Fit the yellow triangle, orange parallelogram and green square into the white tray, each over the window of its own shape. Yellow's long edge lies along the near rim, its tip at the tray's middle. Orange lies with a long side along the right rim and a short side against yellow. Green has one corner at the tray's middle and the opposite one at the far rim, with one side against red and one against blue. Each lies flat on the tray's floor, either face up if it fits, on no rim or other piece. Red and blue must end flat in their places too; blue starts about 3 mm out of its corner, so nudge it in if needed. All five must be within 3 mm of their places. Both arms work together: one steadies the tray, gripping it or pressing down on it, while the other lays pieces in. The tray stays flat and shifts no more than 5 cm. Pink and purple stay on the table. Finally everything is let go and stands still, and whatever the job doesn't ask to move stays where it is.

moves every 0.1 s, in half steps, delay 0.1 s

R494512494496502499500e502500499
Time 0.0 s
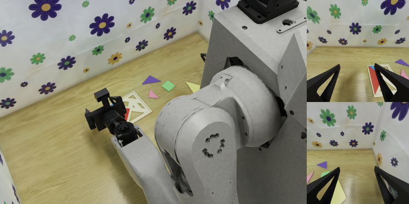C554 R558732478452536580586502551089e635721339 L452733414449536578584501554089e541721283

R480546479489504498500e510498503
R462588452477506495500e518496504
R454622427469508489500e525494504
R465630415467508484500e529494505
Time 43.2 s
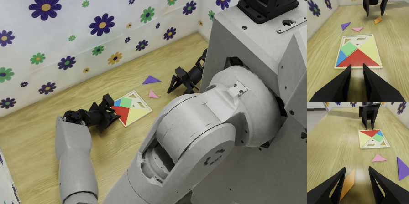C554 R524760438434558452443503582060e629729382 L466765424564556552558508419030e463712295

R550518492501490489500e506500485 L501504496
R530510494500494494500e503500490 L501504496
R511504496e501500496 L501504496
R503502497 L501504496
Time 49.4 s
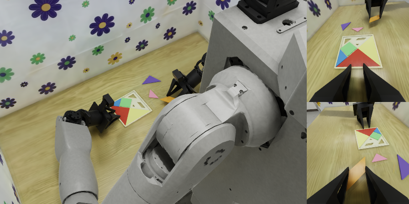C554 R512759437425557465460504592042e628730378 L466765424564556552558508419030e463712295

R404490503497540503500e477504493 L499504496
R416496501498540501500e478504491 L501504496
R430502500497538497500e480502490 L501504496
R444506498498534494500e480502492 L501504496
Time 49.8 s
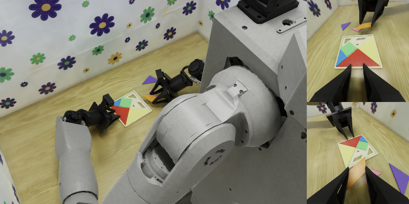C554 R497759438419556485485505599042e625730377 L466765424564556552558508419030e463712295

R454506496499530492500e481502494 L499504496
R465506495501524491500e484502495 L499504496
R475504494502516493500e486502496 L501504496
R484500497501508497500e491500499 L501504496
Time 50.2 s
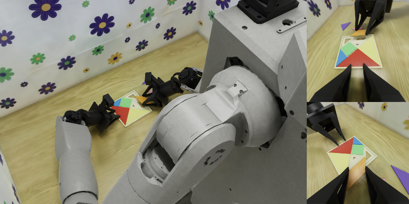C554 R489762438421562502507505600042e622730375 L466765424564556552558508419030e463712295

R491498499e496500501 L501504496
R496496499 L501504496
R498496501 L499504496
L499504496
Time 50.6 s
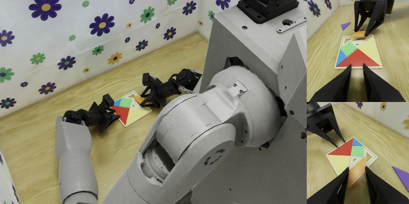C554 R488761438421562503508505600042e621730375 L466765424564556552558508419030e463712295

L501504496
L501504496
L499504496
L499504496
L501504496
L501504496
R497508499500500500490 L501504496
R496516495 L501504496
R498518494 L501504496
R498518494 L501504496
R499512496 L499504496
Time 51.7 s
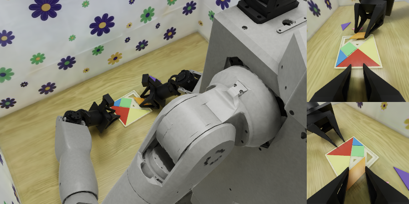C554 R488763438421562504508505600042e621730375 L466765424564556552558508419030e463712295

R499510498 L499504496
R501506497500500500514 L501504496
R501502497499500498514 L501504496
R501494497500500500511 L501504496
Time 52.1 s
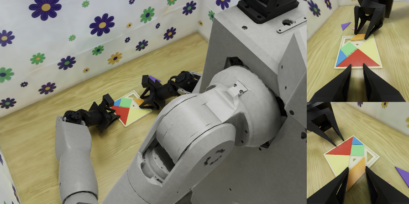C554 R488764438421562504508505600053e621731375 L466765424564556552558508419030e463712295

R499490498 L501504496
R504494499494500500500 L499504496
R505498503487500500500e489500493 L499504496
R504504501489500499467e489500491 L501504496
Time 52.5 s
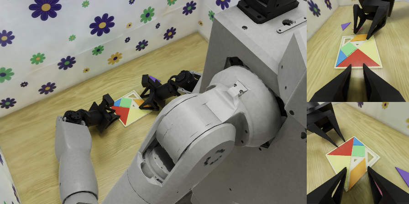C554 R488763436421562500507509599054e620731375 L466765424564556552558508419030e463712295

R501506508498502501467 L501504496
R501514502500502500479 L501504496
R501518497 L501504496
R501516497 L501504496
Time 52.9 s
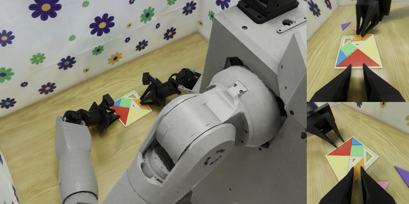C554 R488763438421561501509510599019e619731374 L466765424564556552558508419030e463712295

R501514497 L501504496
R499512492 L501504496
R497508486 L501504496
R497506486 L501504496
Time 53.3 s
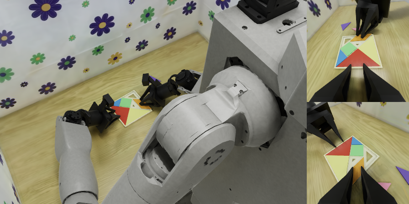C554 R487764438421561501509510599019e619731374 L466765424564556552558508419030e463712295

R498506488 L499504496
R500506494 L501504496
R503504497 L501504496
R503504497 L501504496
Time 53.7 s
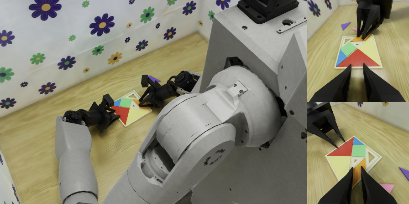C554 R487764437421561501509510599019e618731373 L466765424564556552558508419030e463712295

R504504499 L501504496
L501504496
L499504496
L501504496
R498504501 L501504496
R494504500 L499504496
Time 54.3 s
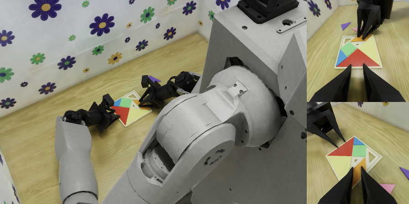C554 R487764436420561501509510599019e618731373 L466765424564556552558508419030e463712295

R496504499 L501504496
L501504496
L501504496
L501504496
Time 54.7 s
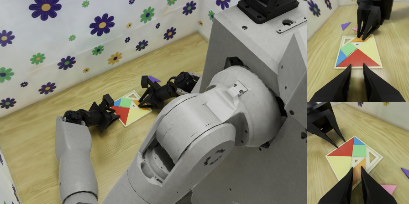C554 R486765436420561501509510599019e618731372 L466765424564556552558508419030e463712295

L501504496
L501504496
L501504496
L501504496
R495492504 L499504496
R491480505 L501504496
R493476504 L501504496
R495472504 L501504496
R494472502 L501504496
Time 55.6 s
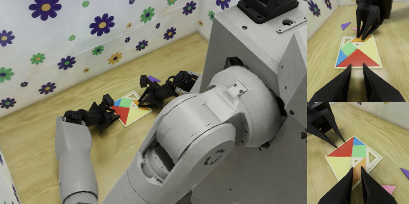C554 R486764437422563501510511599020e617731373 L466765424564556552558508419030e463712295

R494474502 L501504496
R496478501501498502535 L499504496
R496480501501498502535 L499504496
R496482501501498504522 L501504496
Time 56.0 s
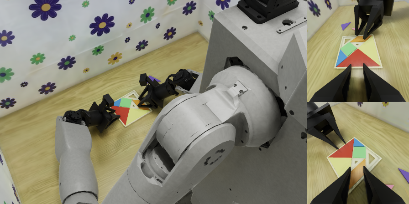C554 R486762436422563500509511599050e617731373 L466765424564556552558508419030e463712295

R496486501e494500494 L501504496
R497488503e493500492 L501504496
R496488501 L499504496
R496488499 L499504496
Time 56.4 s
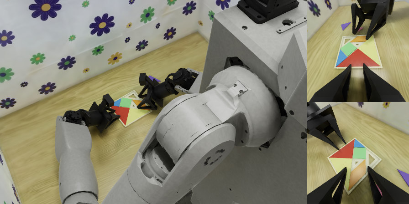C554 R486762437422563500508510599053e616731373 L466765424564556552558508419030e463712295

R498492501 L501504496
R500496500 L501504496
L501504496
L501504496
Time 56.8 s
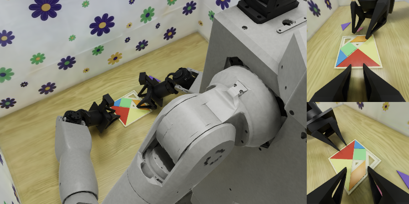C554 R485760436421562500508510599053e616731373 L466765424564556552558508419030e463712295

L501504496
L499504496
R510488509500502500519 L501494496
R519474519500506500519 L501484496
R540466537502510499511 L495466491
R554466547500512500500 L490450491503500497500
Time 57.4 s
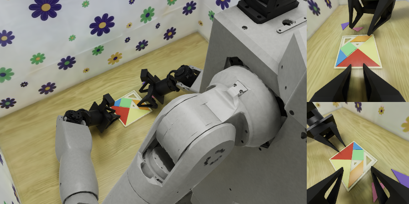C554 R488755440420561503511510599071e618731372 L466764423564558551559507419030e462711294

R564472550499514498500 L468430481508500493540
R569476553501514497500 L454418471511502490540
R553480539499510498500 L458432470508502491528
R537484528499508498500e505498490 L471450476506502494509
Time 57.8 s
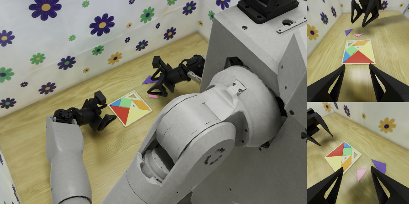C554 R498750449421561510520510597072e621730372 L460753420566553554559507420066e460708290

R517494513e497500491 L492470488505502496500
R507502502 L503484497
R498500494 L504490499
R498502494 L503488501
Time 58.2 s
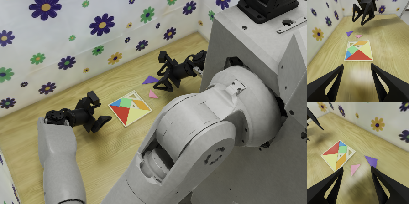C554 R503749453422562512523510597072e622730371 L457750417567551554559507420071e458706287

R499500496 L501486502
L501488502
L503490501
L500494500
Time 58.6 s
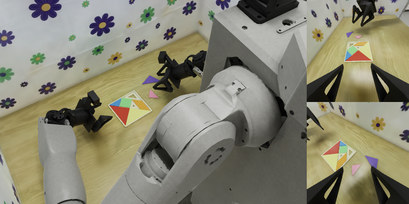C554 R503749453422562512523510597072e622730371 L457749418567550554559508420071e458706287

L500496500
hold
hold
hold
